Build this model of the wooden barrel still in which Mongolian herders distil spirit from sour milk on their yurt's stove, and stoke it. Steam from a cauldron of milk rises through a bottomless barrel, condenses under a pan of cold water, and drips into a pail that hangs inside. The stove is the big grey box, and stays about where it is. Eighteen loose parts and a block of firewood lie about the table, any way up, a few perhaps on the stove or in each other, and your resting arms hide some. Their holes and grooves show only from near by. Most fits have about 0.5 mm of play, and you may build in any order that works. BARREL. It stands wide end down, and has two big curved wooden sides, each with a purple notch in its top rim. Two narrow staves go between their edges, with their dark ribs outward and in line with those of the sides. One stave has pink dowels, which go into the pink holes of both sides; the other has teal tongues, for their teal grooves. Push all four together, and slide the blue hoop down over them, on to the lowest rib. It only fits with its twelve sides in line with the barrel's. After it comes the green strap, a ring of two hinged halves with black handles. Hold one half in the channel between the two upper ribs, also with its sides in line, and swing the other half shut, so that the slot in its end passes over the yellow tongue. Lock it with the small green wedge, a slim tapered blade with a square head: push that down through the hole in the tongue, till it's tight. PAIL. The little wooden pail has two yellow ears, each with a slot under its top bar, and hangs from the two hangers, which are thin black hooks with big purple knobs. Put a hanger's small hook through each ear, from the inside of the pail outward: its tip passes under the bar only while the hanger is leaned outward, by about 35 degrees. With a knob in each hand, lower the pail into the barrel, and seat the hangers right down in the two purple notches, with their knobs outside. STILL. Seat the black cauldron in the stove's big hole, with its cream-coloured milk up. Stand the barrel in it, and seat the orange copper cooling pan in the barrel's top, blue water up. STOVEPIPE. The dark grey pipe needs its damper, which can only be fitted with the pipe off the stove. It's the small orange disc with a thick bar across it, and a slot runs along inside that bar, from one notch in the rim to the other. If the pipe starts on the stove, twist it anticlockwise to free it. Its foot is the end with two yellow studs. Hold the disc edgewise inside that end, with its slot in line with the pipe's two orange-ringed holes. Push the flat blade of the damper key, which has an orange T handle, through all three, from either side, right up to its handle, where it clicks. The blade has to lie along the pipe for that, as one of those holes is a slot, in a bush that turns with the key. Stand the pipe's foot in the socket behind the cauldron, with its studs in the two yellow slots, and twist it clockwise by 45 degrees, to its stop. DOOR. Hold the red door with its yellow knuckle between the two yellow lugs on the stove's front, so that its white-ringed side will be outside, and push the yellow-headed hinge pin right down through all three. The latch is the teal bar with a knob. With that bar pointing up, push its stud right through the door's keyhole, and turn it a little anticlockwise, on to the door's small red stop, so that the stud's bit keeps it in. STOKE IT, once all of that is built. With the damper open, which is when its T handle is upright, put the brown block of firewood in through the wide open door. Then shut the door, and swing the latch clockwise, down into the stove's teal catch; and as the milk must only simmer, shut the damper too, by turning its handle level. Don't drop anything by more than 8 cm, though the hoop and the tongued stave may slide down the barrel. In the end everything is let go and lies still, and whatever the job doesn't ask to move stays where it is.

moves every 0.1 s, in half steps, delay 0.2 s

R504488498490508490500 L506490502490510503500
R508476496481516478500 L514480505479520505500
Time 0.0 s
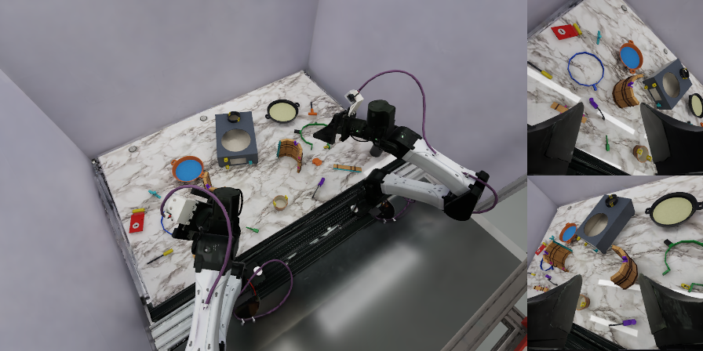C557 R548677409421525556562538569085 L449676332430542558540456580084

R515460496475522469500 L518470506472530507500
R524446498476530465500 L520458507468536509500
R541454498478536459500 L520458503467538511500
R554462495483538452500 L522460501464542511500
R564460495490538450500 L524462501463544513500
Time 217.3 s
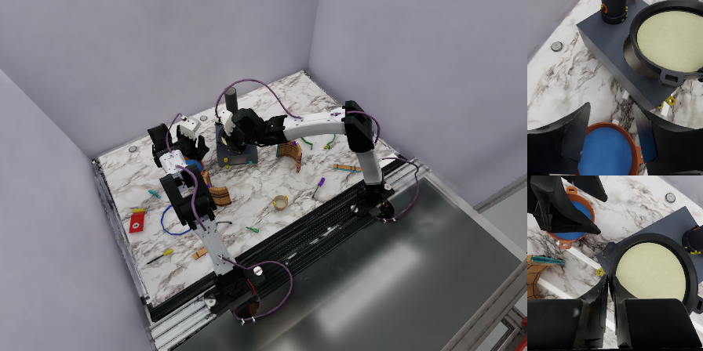C557 R463701410424554537536488592007 L437709417548539579585502448063

R486498522510498510494
R487494520509498512494
R487488520509500512494
R488484519509500512494
R488482519509500512494
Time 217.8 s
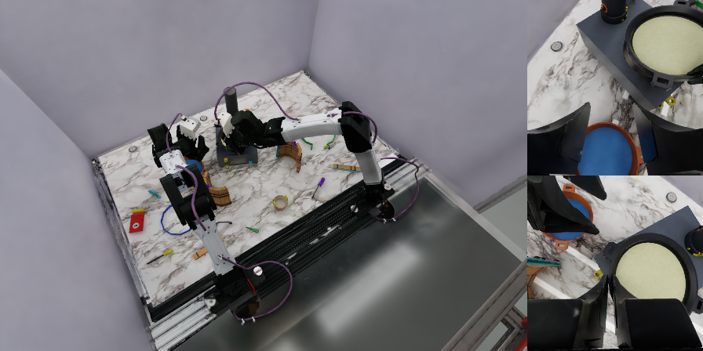C557 R462703410424554537536487592007 L437709417548539579585502448064

R488482519509500512494
R490484517507500510494
R492484514506500509494
R491484508504500508494
R493488502502498507494
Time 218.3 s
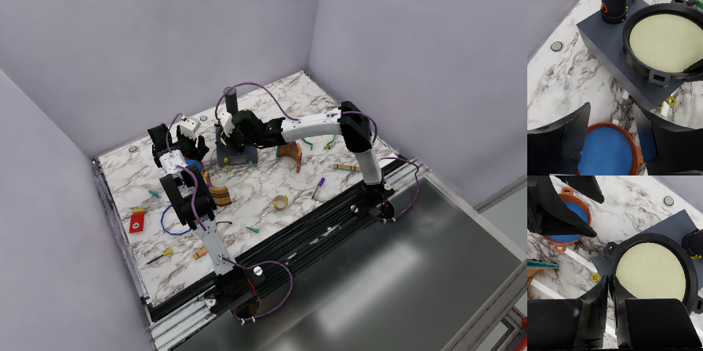C557 R461703412423551538536486592007 L437709417548539579585502448064

R496492499
R500496497
R500496497
R500496497
R501496498
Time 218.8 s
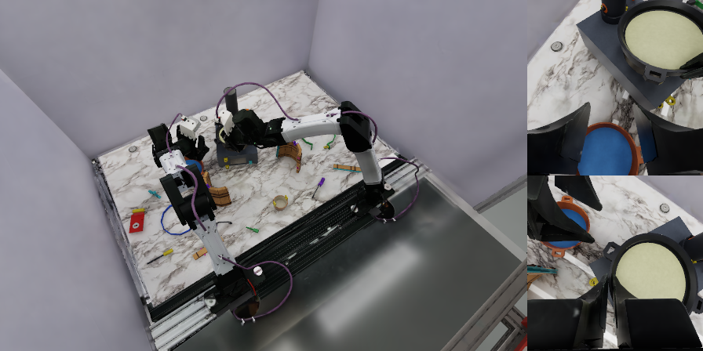C557 R460702413422548539536485592007 L437709417548539579585502448064

hold
hold
hold
hold
hold
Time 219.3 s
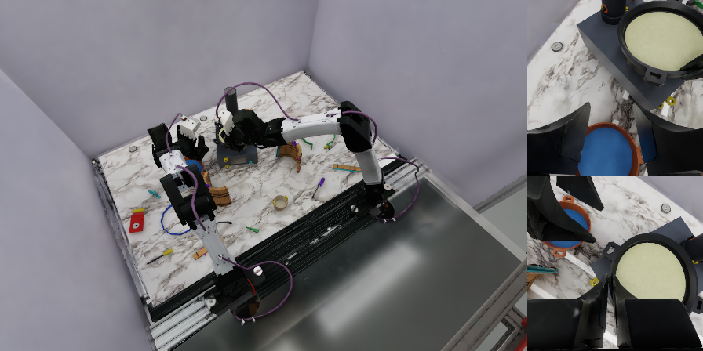C557 R460702413421548538536485592007 L437709418548539579585502448064

hold
R502508501508500496494
R502520501516498492494
R502520501516498492494
R503526502513500492494
R501526506510502497494
R498530503507504498494
R498526503506504499494
R495526504506504499494
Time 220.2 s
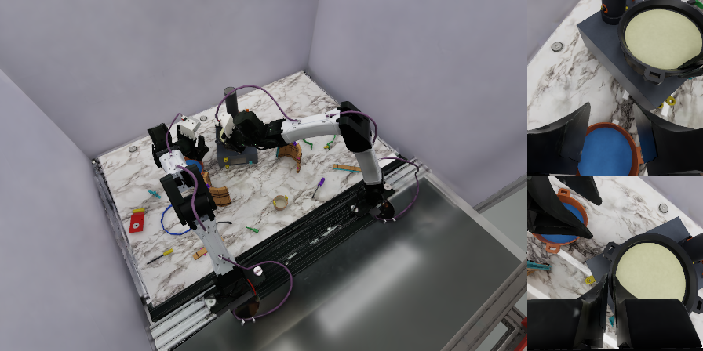C557 R461704414422549539534480592007 L437709418548539579585502448064

R495530504
R496538502
R498540503
R498536503
R496530502
